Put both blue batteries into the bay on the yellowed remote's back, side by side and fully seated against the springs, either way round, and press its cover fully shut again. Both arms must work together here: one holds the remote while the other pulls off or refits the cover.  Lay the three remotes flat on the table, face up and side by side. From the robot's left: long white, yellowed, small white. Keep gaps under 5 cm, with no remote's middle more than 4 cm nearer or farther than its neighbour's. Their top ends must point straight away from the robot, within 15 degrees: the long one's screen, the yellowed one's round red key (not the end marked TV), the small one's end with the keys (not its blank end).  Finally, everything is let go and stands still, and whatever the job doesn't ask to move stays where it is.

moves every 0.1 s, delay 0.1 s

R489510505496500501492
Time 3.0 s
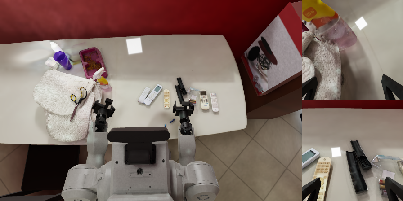C572 R558792346501539592600497500089e553779188 L428791341494562578586543472089e429781193

R479519510492500501492 L500503498
R472522514490500501495 L500503498
R482509512495500501500 L500502498
R485509511495501500492e499506516
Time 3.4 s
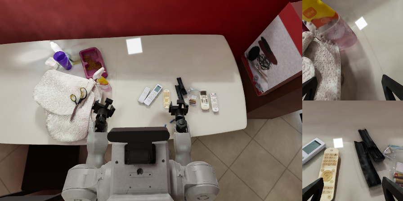C572 R549800349499550587600499502081e550781194 L428791341494562578586543472089e429781193

R481517511492501500491e499507519
R474523512491499501495
R483511512495500501500
R488507510496501501491
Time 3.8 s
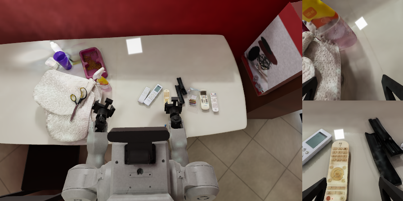C572 R542807352499559581600499501072e548783199 L428791341494562578586543472089e429781193

R488509508496500500491e500504513
R488510508496500500495e504504513
R488507507497500500500
R495504506498500499500
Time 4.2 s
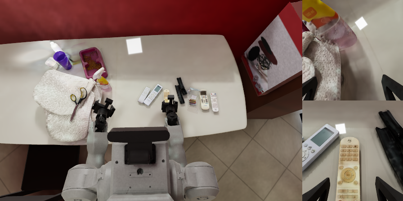C572 R536812354499564577600501501063e546784204 L428791341494562578586543472089e429781193

R496503505498500500500
R495503505
R494503505499501500500e507502508
R494503504498501500500e509502508
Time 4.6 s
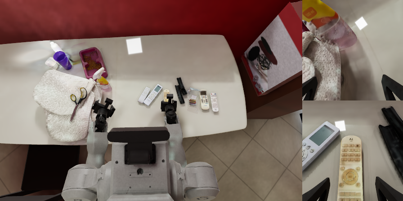C572 R535814355500566575600501499063e546785206 L428791341494562578586543472089e429781193

R494503504
R501500504
R501499503
R501498502e505501503
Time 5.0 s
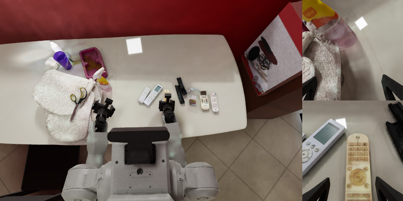C572 R532815356498567574600502501063e547785208 L428791341494562578586543472089e429781193

R501498502e505501503
R501498502
R500498502
R500498501
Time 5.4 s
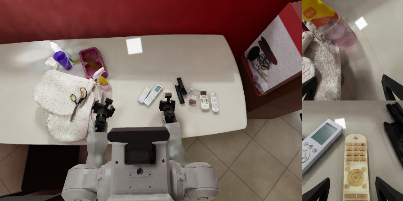C572 R533815356499567574600501500063e549785208 L428791341494562578586543472089e429781193

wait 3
R504509502500499500500
R507518503
R506522501 Le515502500
R503519499 Le520502500
R500512499e509500501
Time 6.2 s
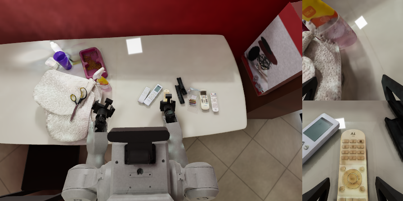C572 R535821357499567574600500501063e551786209 L426791341493562578586544473089e430781193

R500510499e509500501 L503500501
R502507500
R502504501 Le523502501
R500502500 Le528502501
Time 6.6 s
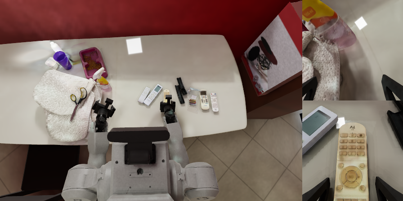C572 R535824356499567574600500501063e553785209 L428791341495562578586543471089e434782193

R500502500
R500502500499500500460 L506501500
R500502500499500500460 L497500500
R500501500500500500460 L495500500
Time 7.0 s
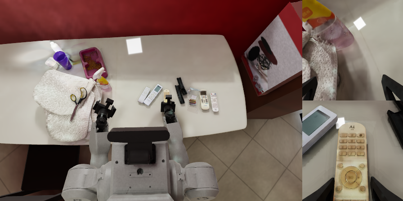C572 R535824357499567574600500501047e553786209 L429792341495563578586542472089e439782193

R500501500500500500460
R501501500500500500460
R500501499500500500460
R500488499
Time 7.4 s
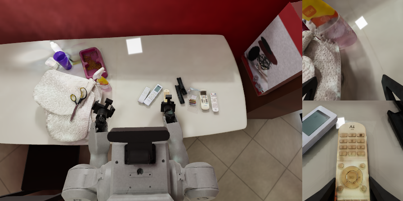C572 R535824357499567574600500501044e553786209 L428791341494562578586543472089e440782193

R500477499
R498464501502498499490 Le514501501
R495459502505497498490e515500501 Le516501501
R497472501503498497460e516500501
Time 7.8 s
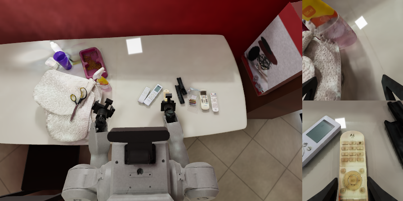C572 R534814357499566575600499503020e556785210 L427791341493562578586543473089e441782193

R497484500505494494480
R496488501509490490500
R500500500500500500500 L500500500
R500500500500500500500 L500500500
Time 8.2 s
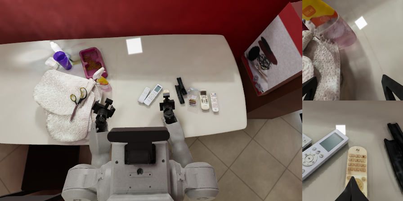C572 R533810357497562579599491511000e562785210 L428791341494562578586543472089e443782194

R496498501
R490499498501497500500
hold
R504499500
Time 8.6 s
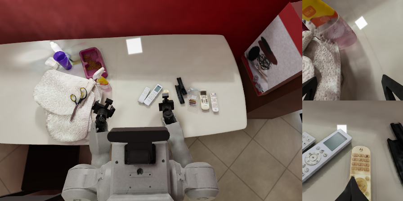C572 R531809357496561579599492511000e562785210 L428791341494562578586543472089e443782194

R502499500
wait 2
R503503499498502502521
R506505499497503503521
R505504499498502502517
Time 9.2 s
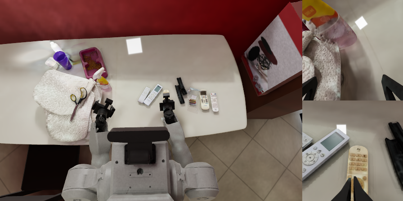C572 R533809357498562578599493508018e562785210 L428791341494562578586543472089e443782194

R500504498498501503524
R501505498497502503522
R502505498497502503513
R502506498497502503524e503500502
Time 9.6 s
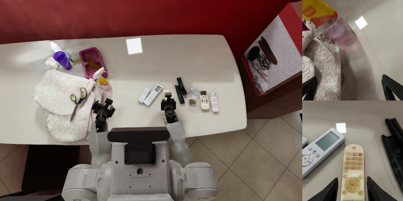C572 R534810357497564577600497506041e561785210 L428791341494562578586543472089e443782194

R503508497496502503523e505500502
R504507498496501502513
R502504499
hold
